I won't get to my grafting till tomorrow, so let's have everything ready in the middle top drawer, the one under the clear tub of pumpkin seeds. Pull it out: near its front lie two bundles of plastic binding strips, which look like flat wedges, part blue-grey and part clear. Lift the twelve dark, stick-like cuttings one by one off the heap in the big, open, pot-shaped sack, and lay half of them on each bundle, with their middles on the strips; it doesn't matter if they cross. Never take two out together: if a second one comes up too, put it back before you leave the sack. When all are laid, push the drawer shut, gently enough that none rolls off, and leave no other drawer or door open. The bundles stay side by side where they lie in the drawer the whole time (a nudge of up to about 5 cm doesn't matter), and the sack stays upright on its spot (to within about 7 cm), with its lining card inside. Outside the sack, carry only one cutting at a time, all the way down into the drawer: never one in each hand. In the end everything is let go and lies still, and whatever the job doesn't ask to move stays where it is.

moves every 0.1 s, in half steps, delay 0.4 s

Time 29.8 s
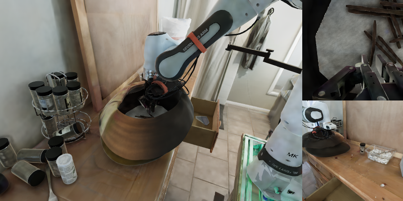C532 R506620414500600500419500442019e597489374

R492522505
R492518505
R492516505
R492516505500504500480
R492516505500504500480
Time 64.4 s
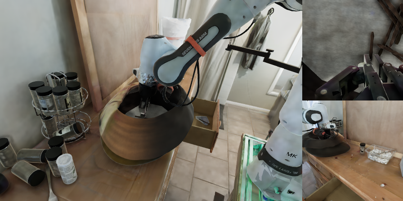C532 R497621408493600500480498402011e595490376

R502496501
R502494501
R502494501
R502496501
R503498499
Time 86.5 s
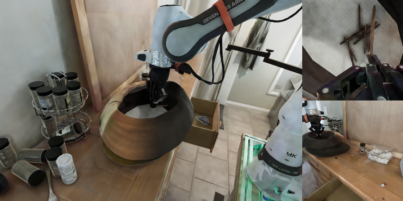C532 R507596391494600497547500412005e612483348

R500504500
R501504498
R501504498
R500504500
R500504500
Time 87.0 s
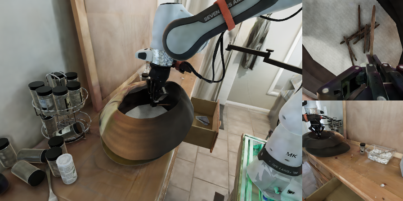C532 R507595391494600496547500412005e612483347

R500504500
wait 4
R499476504
R502452507
R512408524
R525370540
R549372577501510503495
R570390607500518504495
R591436632499524504495
R601472644497526503495
R601496649497526503495
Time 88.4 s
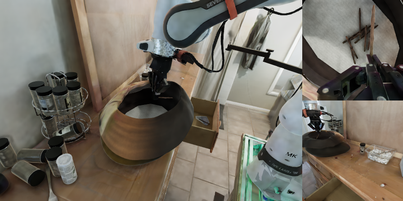C532 R508586395494600496546499411005e615483345

R602510647497526503495
R600514646497526503495
R595514648498526506495
R591514653498526506495
R589512659500526504495
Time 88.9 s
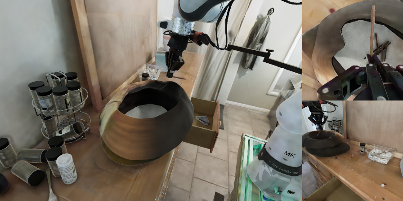C532 R525575420490599496532500405005e619483343

R585510664500526504495
R585510668500526504495
R586514671501526503495
R589518674501524503495
R593530669501526503495
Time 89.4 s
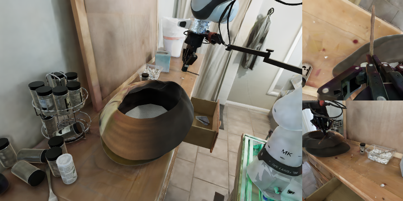C532 R544577446485599495514497401005e618483351

R597542666501526503495
R600566650501532498495
R603584639502536494495
R600610612503546486495
R598626590504554478495
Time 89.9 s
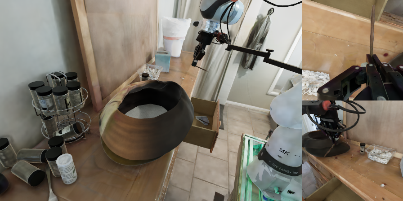C532 R562580473480598496495495400005e617484367

R588642560505558476495
R579652539506558474495
R571660521508558475495
R565664515508558475495
R550668511507542483495
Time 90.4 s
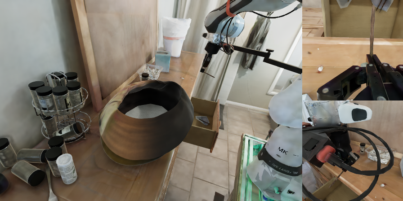C532 R582599494485599501469496405005e617488384

R538670513506528490495
R527674515507516494495
R521676517506508496495
R511678515506504496495
R502676518505504498495
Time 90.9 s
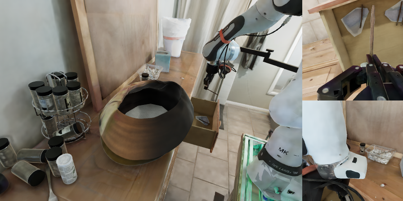C532 R595630496499600504441503419005e616496398

R495660524505502498495
R494644528505502498495
R493612529505502498495
R493586529507502498495
R491558529507502498495
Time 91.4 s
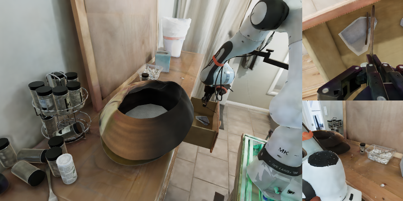C532 R600662494501600504437504422005e613511414

R492542527507502498495
R491524522505502498495
R492512521504504500495
R493504519504504500495
R493500517504504500495
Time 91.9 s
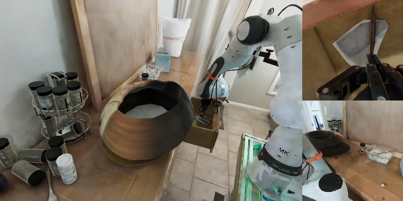C532 R600682495501600505438504422005e611525424

R494500515
R495502513
R496502511
R497502507
R498502506
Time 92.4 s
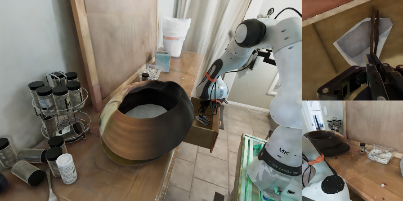C532 R599684496501600505437505422005e610527425

hold
hold
hold
hold
hold
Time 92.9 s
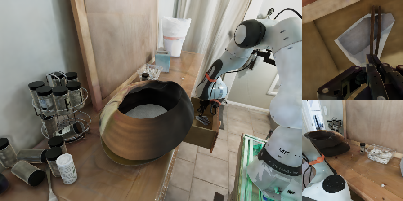C532 R599684497502600506436506423005e610528426

R501500498500500500514
R501500498500498500508
R501500498500498500506
hold
hold
hold
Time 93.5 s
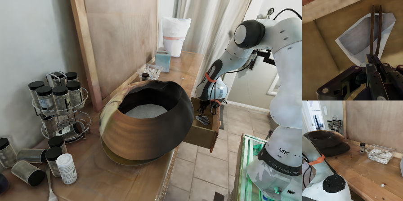C532 R599684498502600507436506423010e610528426

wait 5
R501474498
R501448498
R501398498
R500352494
R501314486
R503292475
R500284468494500500500
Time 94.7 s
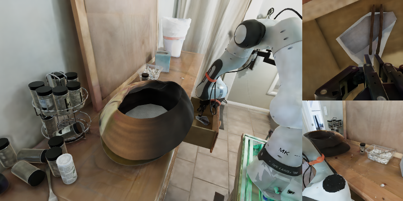C532 R599682499502600508437507423012e610526425

R495288464494500500500
R481296460492500499500
R470302461491500501500
R451310466490486494500
R439318470486474486500
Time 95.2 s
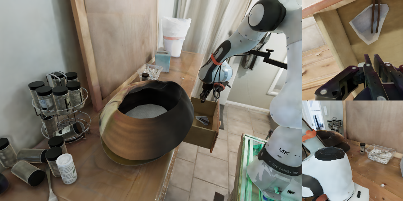C532 R598652503502599510437509423012e612509412

R419328477485462479500
R405336485483454476500
R391348477482450474500
R386358469481446471500
R385376443484446475500
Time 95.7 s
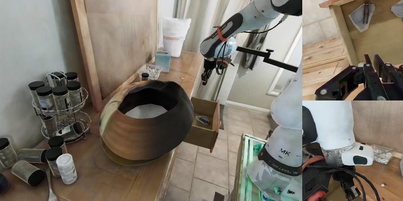C532 R591617500505600508443510418012e613494395

R385388419485448479500
R397410389488454487500
R408424366488458491500
R423442346491460495500
R433456328491462495500
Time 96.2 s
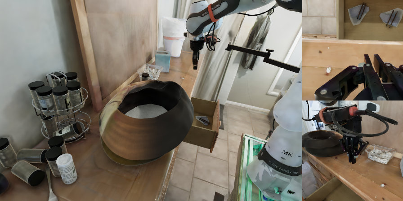C532 R569592495519598505474510404012e608491387

R443468315491464496500
R446476307491466496500
R448478306490466498500
R448480306490466498500
R450480309492466499500
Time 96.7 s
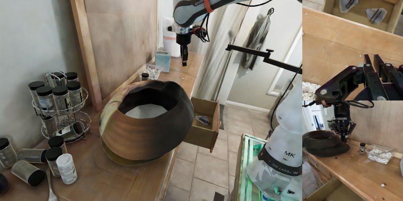C532 R548581473522597507500507400012e607487377

R449480311492466499500
R449480311492466499500
R450480313490466498500
R450494318491464496500
R450508324491462496500
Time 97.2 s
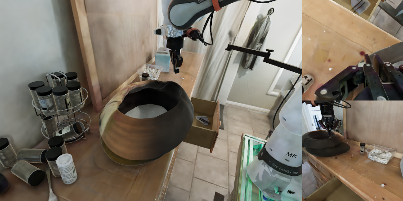C532 R533579441520597509522505403012e611484362

R461550352491472496500
R472586380493482497500
R485606423494492500500
R490612453
R493592474496504500500
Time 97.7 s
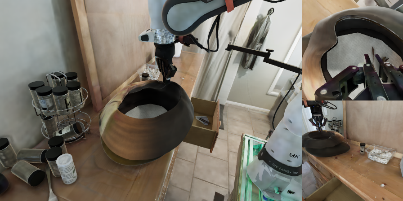C532 R519580408518598512544503410012e613483352

R495568485
R495536492
R496514494
R496500494
R498496495
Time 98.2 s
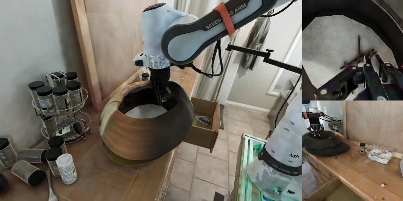C532 R516597396518598510550500413012e610483353

R497496497
R500496500
R500496504
R502496505
R500496504
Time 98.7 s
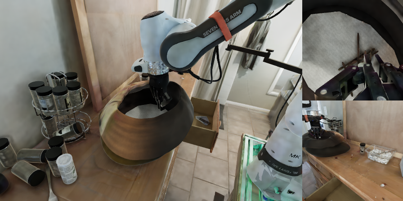C532 R516601395518598510549499413012e608484355

R499496502
hold
hold
hold
hold
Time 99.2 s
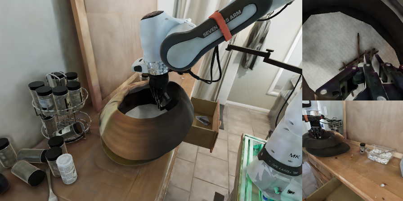C532 R515601395518598510548500412012e608484355

hold
R504498500
R504498500
R504498500
R504498500
R504500500
R504500500
R504500500
R504500500
R504500500
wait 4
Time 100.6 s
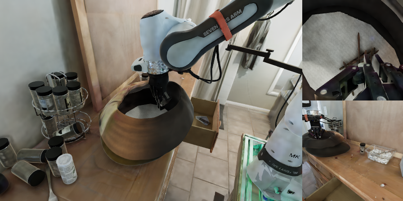C532 R515600395518598510548500412012e608484355

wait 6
R506514511497500503505
R511528521495500507505
R514544531494500510505
R512558537492500514500
R505554526493500512500
R497548514496500511500
R487558501496500509500
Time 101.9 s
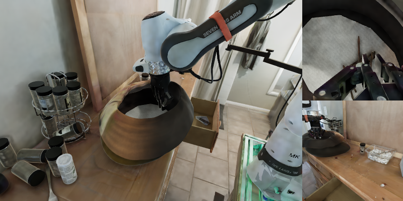C532 R517602397519598509549499413017e608484355

R481572495497500507500
R481578495498500506500
R484580496
R483570500
R480558501
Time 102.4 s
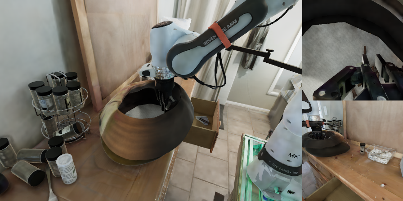C532 R521609401515599508549499413018e608484357

R478546502500504504500
R478540502500504504500
R478536500502504505500
R480534501502506505500
R480528501502506505500
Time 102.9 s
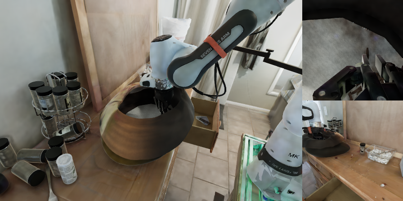C532 R521619401515599506551498414018e604485362

R480524501502506505500
R480520501502506505500
R482518502502504505500
R482516502500504504481
R482516502500504506481
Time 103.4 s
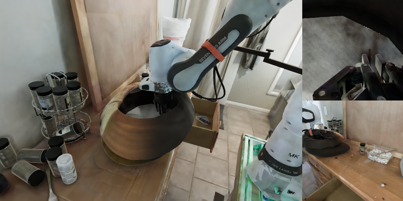C532 R521623401515599506551498414018e602486365

R485514501500504504485
R490512498499504502495
R493512497499502502495
R493512497499500502495
R493512495
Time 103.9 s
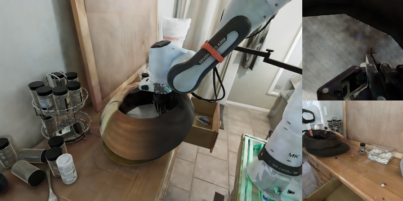C532 R520624401513599507550499413005e601486365

R493512495
R495512496
R496512494
R496494494
R496474494
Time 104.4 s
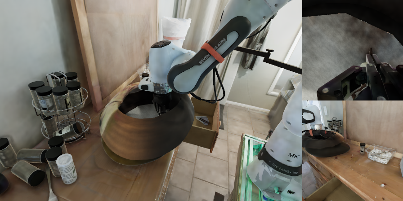C532 R519624402513599507549500413005e601486365

R496454494
R496432494
R489398483
R486372471
R466362448
R452364430497496497495
R455390429497494497495
R463414434495496496495
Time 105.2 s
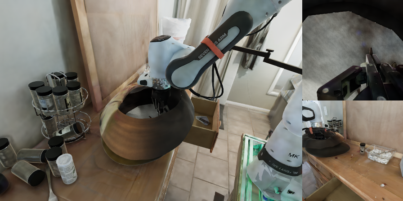C532 R517618402511599507547501412005e603485363

R484446453495500496495
R498468467493500495495
R507478477494502493495
R509482478494500493495
R507482477495500496495
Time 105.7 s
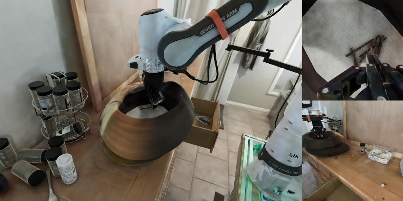C532 R508599395510599509549503413005e606484356

R506482479495500496495
R503484480
R503488486
R503492493
R505496498
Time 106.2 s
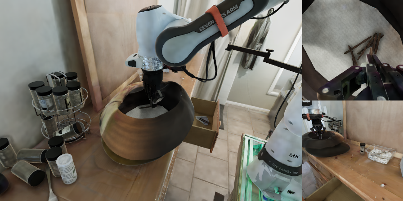C532 R507598393511599508549501413005e606484356

R504498500
R504500501
R504500501
R504502501
R504502501
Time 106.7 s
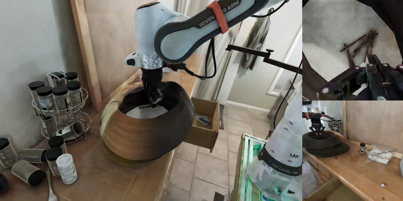C532 R507596391513599506549499413005e607484356

R504502501
R504502501
hold
hold
hold
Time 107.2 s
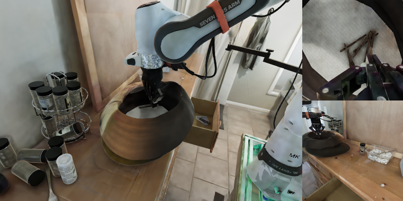C532 R507596391513599507549500413005e607484355

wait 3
R500476504
R502452507
R514410525
R527376541
R552382576499514504495
R574402604497528507495
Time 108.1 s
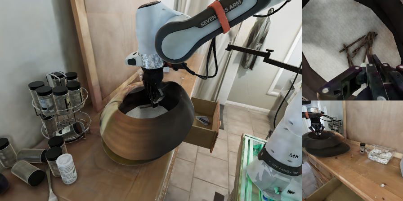C532 R508595391513599507549500413005e608484354

R595446627496538509495
R604484635495540509495
R610512637495540509495
R607522634495540509495
R602526636496540511495
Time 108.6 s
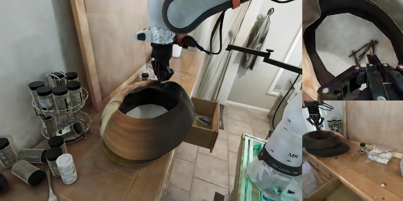C532 R515577402510599506542501409005e615483348

R597524636498538512495
R598532634499540513495
R599540633499540513495
R601560623497542514495
R602578614497544514495
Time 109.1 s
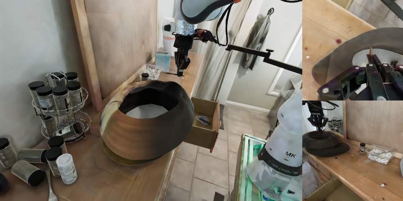C532 R537577429505600500517499401005e619483347

R604602596497548507495
R606618582499552502495
R601636556500554496495
R595646537500558494495
R588656521501556492495
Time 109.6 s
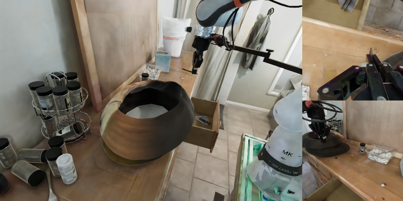C532 R559584451497600498490498401005e619482352

R586662512502556490495
R576670508502552490495
R568676507502550490495
R553684508503534493495
R542688508502520494495
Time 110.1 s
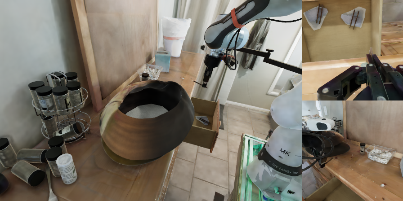C532 R579607459496600498458496409005e618483363

R527694508501510498495
R515698510499506497495
R504700512
R494700515
R486686518
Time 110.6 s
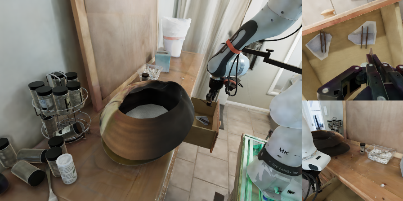C532 R592637458499600500439499421005e616488381

R485672518
R485640518
R487614516
R487586516
R488566515
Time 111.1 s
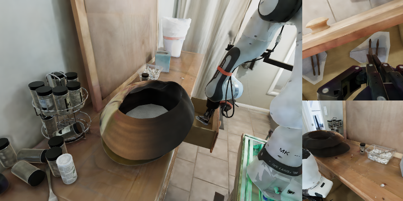C532 R595668457499600499437499422005e612503407

R487546510
R488534508
R489526506
R490522505
R490520503
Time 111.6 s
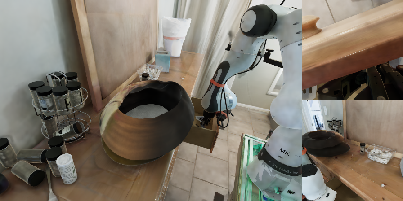C532 R594683459499600498437498422005e608516418

R491522501
R491520501
R494516500
R497510501
hold
